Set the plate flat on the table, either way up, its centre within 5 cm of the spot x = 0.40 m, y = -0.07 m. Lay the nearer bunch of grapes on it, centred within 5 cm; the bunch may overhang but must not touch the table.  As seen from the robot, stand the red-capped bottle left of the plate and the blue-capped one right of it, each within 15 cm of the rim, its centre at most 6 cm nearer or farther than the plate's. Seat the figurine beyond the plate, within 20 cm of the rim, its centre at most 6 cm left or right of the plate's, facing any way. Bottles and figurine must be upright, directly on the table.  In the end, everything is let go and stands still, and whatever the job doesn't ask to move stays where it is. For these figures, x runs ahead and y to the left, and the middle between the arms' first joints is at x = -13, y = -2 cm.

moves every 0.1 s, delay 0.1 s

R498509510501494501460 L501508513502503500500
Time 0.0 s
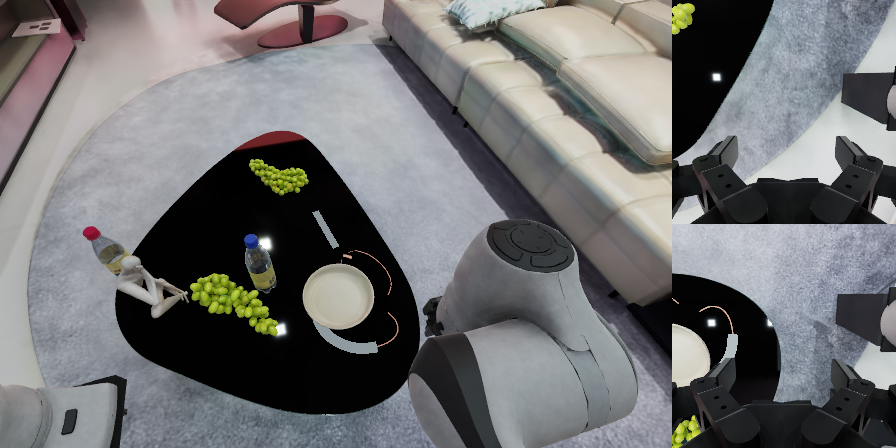C551 R546643291502600499525498403085e574558177 L424640259501600502526502404085e455559142

R496517520502488503460 L503516525504507500500
R492534537504478506460 L506531547507513499500
R489551549504471507475 L509546563508519498500
R486564558503466508491 L512558575508522497500
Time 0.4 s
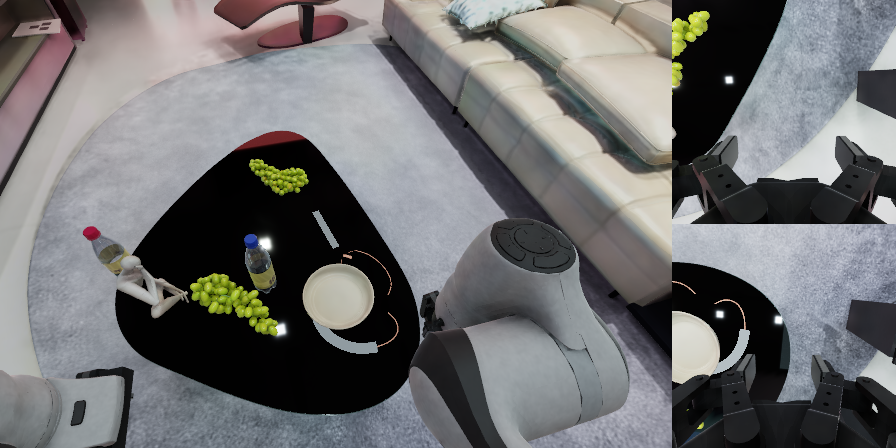C551 R544647299497600506542507409043e574556184 L424643269499599512517512402085e452557149

R484570562502464508500 L513564580508523496500
R482571564502463508500 L512565583508523496500
R482568567503462508500 L510561584508523497500
R483563569504463508500 L508558586509523497500
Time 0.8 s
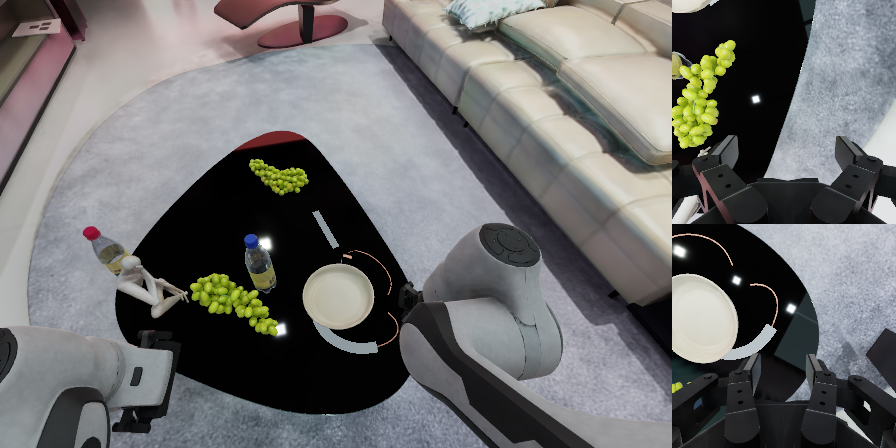C551 R540664314485599508568516429042e572552204 L428658288505598521497521402085e446552168

R485560569504465507500 L507557588509522498500
R486560571505465506500 L506557588510522499500
R485561572506464506500 L506558589510522500500
R485561571507464506500 L506558587510522500500
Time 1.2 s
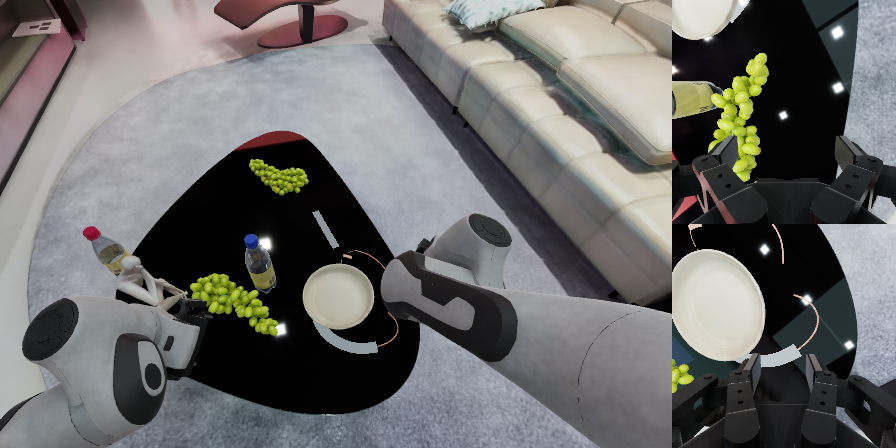C551 R536680332472596506587528460042e562554231 L431673312513594530475533409085e442553197

R486562569506465506500 L507556585510521500500
R488551555503472506500 L506546570509517500500
R490540543502479505500 L503536556507513499500
R492524527501488504500 L500522536505507499500
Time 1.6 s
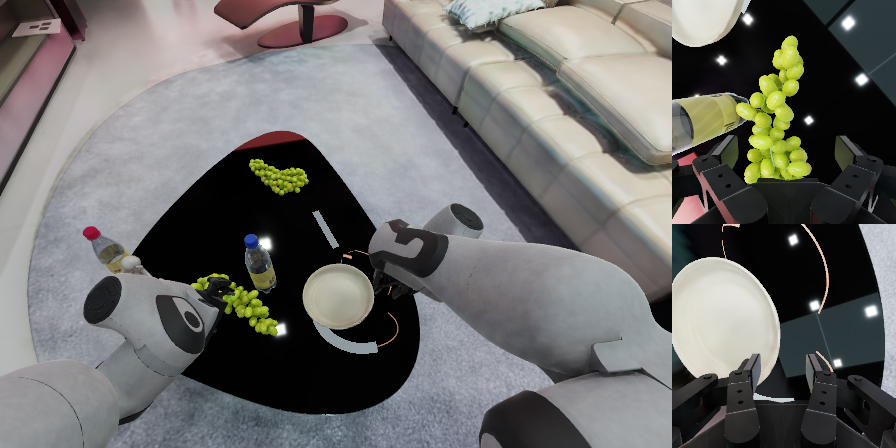C551 R532695349467594502594533493042e553564253 L433687333520592535457540419085e442563221

R493511515500494504500 L499510521503503499500
R494503506499497503500 L500503511503501499500
R495500502499498503500 L501500506
R496501500499498503500 L501501503
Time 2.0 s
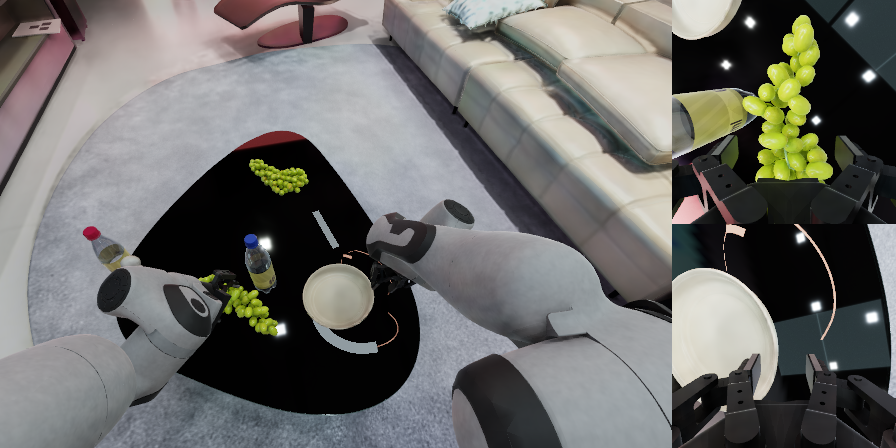C551 R531699354466594501594534499042e552569260 L433691339521591536454542422085e440567227

R497502499499498503500 L501502502
R498503500 L500502502
R499503501 L500503501
R500503502 L500503501
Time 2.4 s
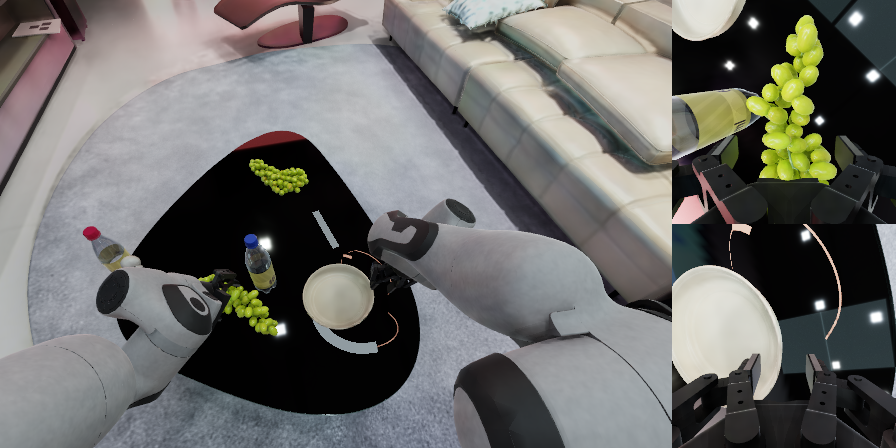C551 R531699354464593500593536501042e552569261 L433691340522590538454544423085e440567227

R499503502 L500503501
R499502501 L500503501
hold
hold
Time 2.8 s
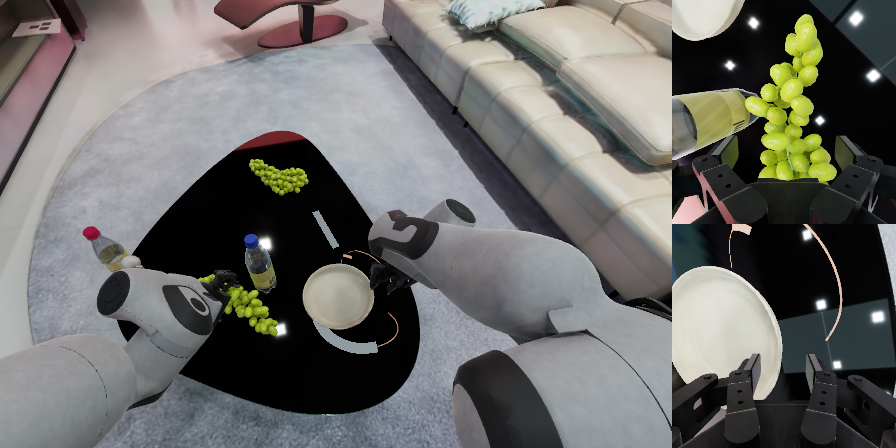C551 R531700354463593499593537501042e552569261 L433692340522590538454544423085e440568228

hold
hold
hold
hold
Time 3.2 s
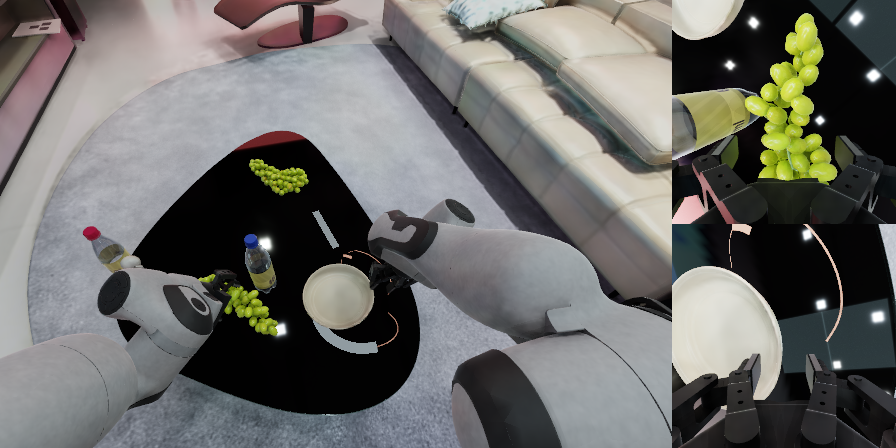C551 R530700354463593499593537501042e552570261 L433692340522590538454544423085e440568228

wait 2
R494507498 L503509504
R488515497500501499500 L507519508499501500500
R485522497 L508526512
R484528498 L508531514
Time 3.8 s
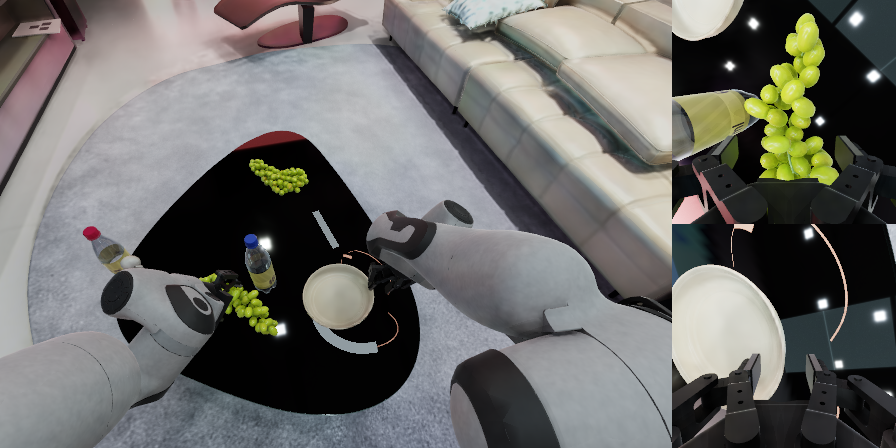C551 R529701354462593499593538500042e552570262 L434694341523590537454544423085e440569230

R488527500 L507528514
R492524502 L505524513
R495517504 L503516510
R497512505 L502510508
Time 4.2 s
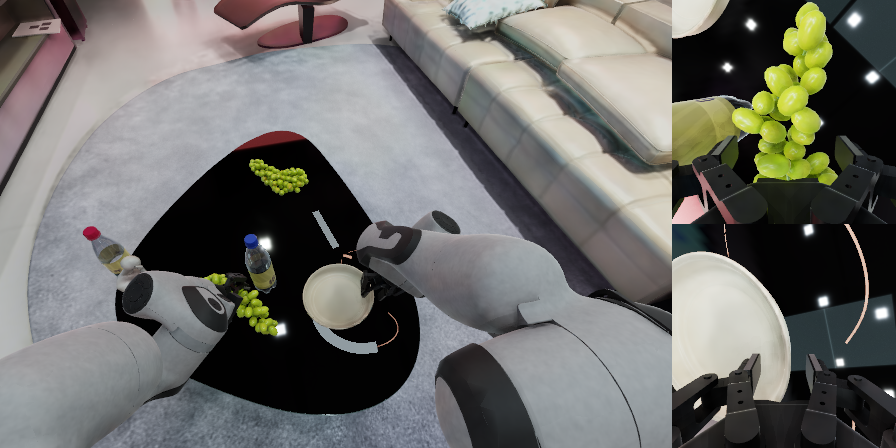C551 R525708352463593498593537500042e550573265 L436703344523590536454543422085e439575236

R498507505 L501504506
R499504505 L500500504
R499503504 L500498502
R499502504 L500497501
